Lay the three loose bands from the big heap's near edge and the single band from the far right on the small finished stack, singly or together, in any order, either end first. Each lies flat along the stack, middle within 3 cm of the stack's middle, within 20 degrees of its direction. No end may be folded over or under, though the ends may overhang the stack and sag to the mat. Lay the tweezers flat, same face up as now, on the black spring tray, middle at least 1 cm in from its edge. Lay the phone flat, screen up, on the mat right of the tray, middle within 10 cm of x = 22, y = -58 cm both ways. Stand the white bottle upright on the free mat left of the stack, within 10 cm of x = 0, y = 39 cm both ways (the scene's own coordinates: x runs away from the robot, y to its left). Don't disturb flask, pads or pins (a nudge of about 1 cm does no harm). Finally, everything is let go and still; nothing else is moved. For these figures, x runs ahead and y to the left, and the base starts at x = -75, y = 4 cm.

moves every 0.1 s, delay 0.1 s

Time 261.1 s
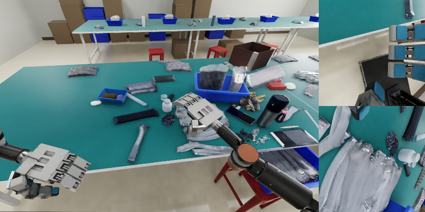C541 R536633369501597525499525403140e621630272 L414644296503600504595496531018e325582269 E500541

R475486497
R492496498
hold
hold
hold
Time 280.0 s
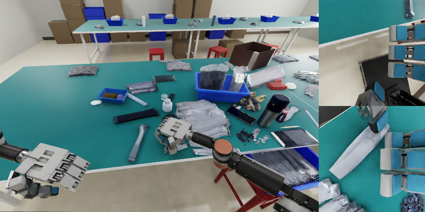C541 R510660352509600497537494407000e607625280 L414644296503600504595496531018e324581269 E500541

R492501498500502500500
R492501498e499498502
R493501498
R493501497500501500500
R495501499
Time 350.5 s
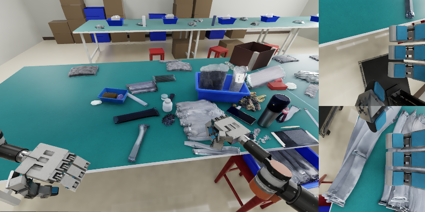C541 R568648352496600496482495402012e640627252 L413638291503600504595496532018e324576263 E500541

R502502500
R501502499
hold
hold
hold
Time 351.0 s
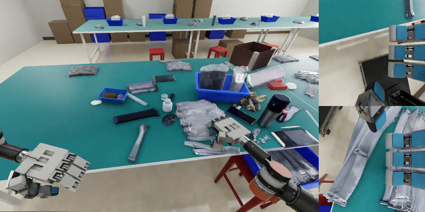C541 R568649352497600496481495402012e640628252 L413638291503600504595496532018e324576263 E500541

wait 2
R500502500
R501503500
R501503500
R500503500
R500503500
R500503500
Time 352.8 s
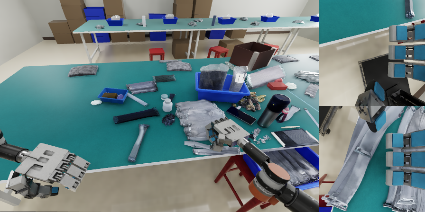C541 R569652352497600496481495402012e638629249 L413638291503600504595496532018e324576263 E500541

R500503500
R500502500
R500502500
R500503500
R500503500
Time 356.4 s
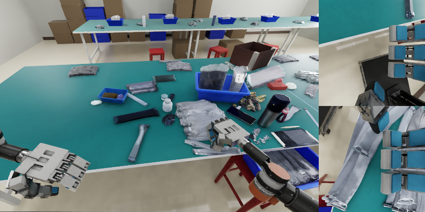C541 R569652352497600496481495402000e638629250 L413638291503600504595496532018e324576263 E500541

hold
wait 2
R500501500500500500514
R500502499500500500514
R501502498499500500510
R501502498
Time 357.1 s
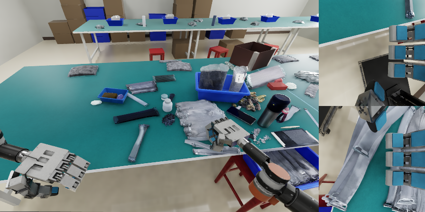C541 R569652352497600496481495402012e638629249 L413638291503600504595496532018e324576263 E500541

R501502499
R501502498
R500503499
R500503500
R500503500
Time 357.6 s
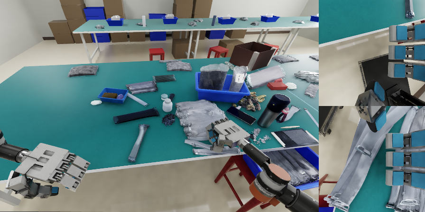C541 R569653351497600495481495402012e639629249 L413638291503600504595496532018e324576263 E500541

R500503500
R500503500
R500503500
R500503499
R500503499
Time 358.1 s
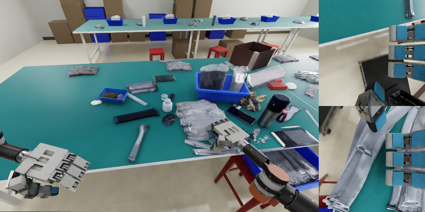C541 R569654351497600495481495402012e638630248 L413638291503600504595496532018e324576263 E500541

R500502500
R500502500
R500502500
R500502500
R500502500
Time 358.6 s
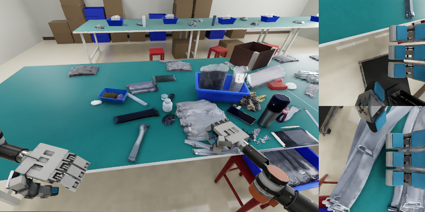C541 R569655351497600495481495402012e637630247 L413638291503600504595496532018e324576263 E500541

R500502500
R500500500
hold
hold
hold
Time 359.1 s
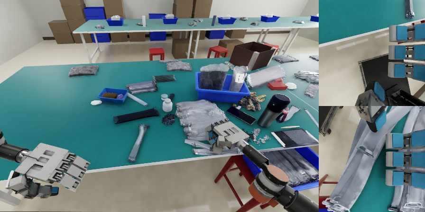C541 R569655351497600495481495402012e637630247 L413638291503600504595496532018e324576263 E500541

R500502500
R500503500
R500502500500500500487
R500501500500500500487
hold
hold
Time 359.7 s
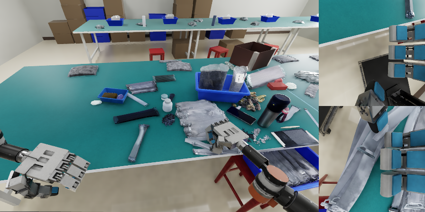C541 R569656351497600495481495402000e636630247 L413638291503600504595496532018e324576263 E500541

hold
R500498500
R500495500
R500491500
R500489500
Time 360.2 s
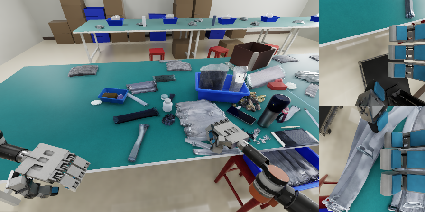C541 R569654351497600495481494402000e637630248 L413638291503600504595496532018e324576263 E500541

R500494500
hold
hold
hold
hold
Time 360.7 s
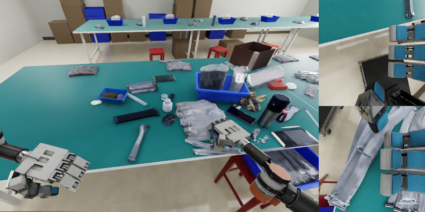C541 R569652351497600495481495402000e639629249 L413638291503600504595496532018e324576263 E500541

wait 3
R500501500
R500502500
R500503499
R500503499500499500500
R500502500
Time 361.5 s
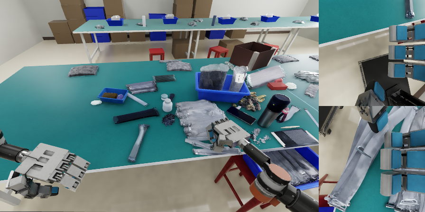C541 R569653351497600495482495402000e639629249 L413638291503600504595496532018e324576263 E500541

R500502500500499500500
R500502499
R500502498500498500500
R500502498
R501502499500498500500
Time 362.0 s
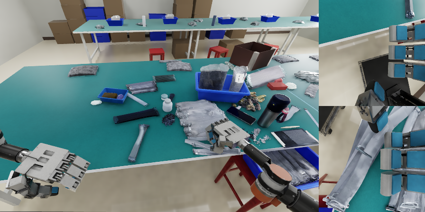C541 R569654350497600495484495401000e639629248 L413638291503600504595496532018e324576263 E500541

R500502499
R500502499500498500500
hold
hold
hold
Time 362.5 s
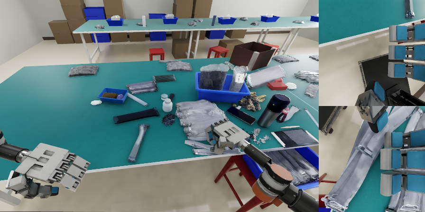C541 R569654350497600495487495401000e640629248 L413638291503600504595496532018e324576263 E500541

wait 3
R500500500500500500514
R500500500500500500514
R500501499500500500509
hold
hold
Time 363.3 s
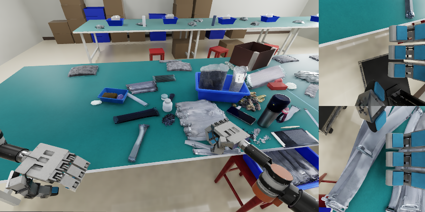C541 R569654350497600495487495401012e641628248 L413638291503600504595496532018e324576263 E500541

hold
R500494499
R500488497
R500493498
hold
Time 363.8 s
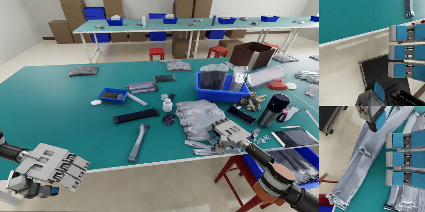C541 R569651349497600495487494401012e643627249 L413638291503600504595496532018e324576263 E500541

hold
hold
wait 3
R500501500
R500502500500502500500
R499503500
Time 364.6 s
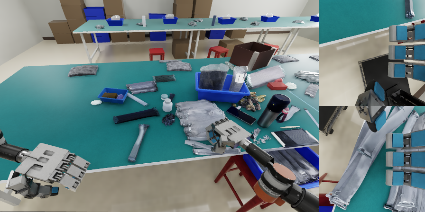C541 R569651349497600495487495401012e643627250 L413638291503600504595496532018e324576263 E500541

R499503500499502500500
R500503501499503500500
R499502501
R499503500
R500503500
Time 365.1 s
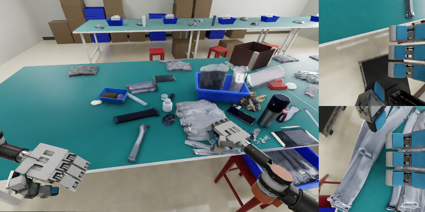C541 R568653349497600494484494402012e641628249 L413638291503600504595496532018e324576263 E500541

R501503500
R500503500
R500503500
R500503500
R500503500
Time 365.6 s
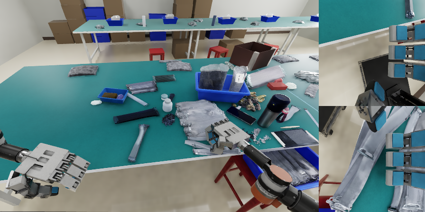C541 R568654349497600494484494402012e640629248 L413638291503600504595496532018e324576263 E500541

R500503500
R501502500
R501502500
R500502500
R500502500
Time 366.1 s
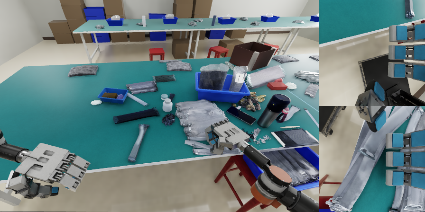C541 R568655349497600494484494402012e639629247 L413638291503600504595496532018e324576263 E500541

R500502500
R500503500
R500503500
R501502500
R501502500
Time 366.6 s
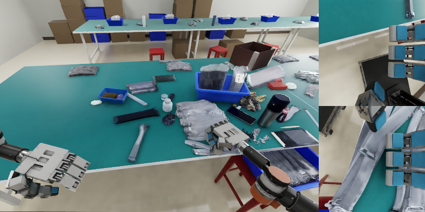C541 R568656349497600494484494402012e638630247 L413638291503600504595496532018e324576263 E500541

R500502500
R500503500
R500503500
R500500500
R500500500
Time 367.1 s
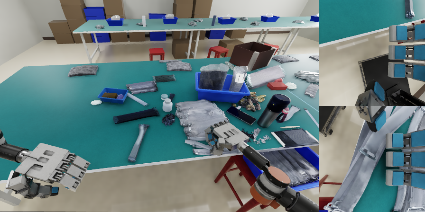C541 R568656349497600494484494402012e638630246 L413638291503600504595496532018e324576263 E500541

hold
hold
hold
hold
hold
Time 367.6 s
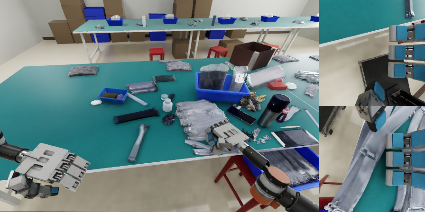C541 R568656349497600494484494402012e638630246 L413638291503600504595496532018e324576263 E500541

hold
hold
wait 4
R500501500
R500502500
R500502500500500500487
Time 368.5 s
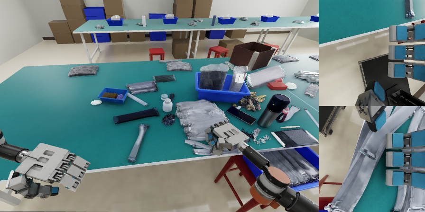C541 R568656349497600494483494402012e638630246 L413638291503600504595496532018e324576263 E500541

R500501500500500500487
hold
hold
hold
R500498500
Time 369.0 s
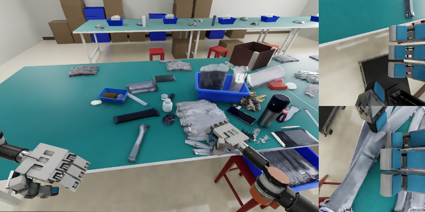C541 R568657349497600494483494402000e638630246 L413638291503600504595496532018e324576263 E500541

R500496500
R500493500
R500491500
R500490500
R500489500
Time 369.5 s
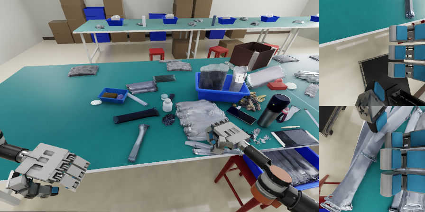C541 R568653349497600494483494402000e640629248 L413638291503600504595496532018e324576263 E500541

R500493501
R500498501
hold
hold
hold
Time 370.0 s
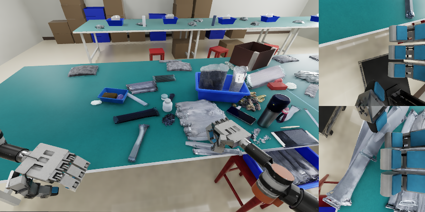C541 R568651349497600494483494402000e642627250 L413638291503600504595496532018e324576263 E500541

R500502500500497500500
R500503501500495500500
R501504502500496500500
R500505502500496500500
R500504501500497500500
R500503501500498500500
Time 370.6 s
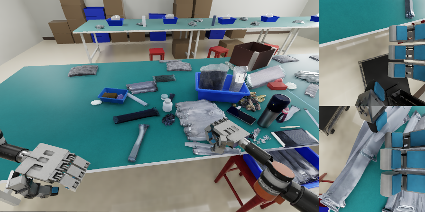C541 R568653350497600494491494401000e643627251 L413638291503600504595496532018e324576263 E500541

R500504501500498500500
R501504501500498500500
R500504501
R500504500
R500502500
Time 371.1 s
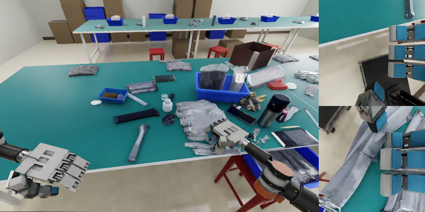C541 R568655350497600494494494400000e643627251 L413638291503600504595496532018e324576263 E500541

R500501500500500500514
R500500500500500500514
R500500500500500500509
hold
hold
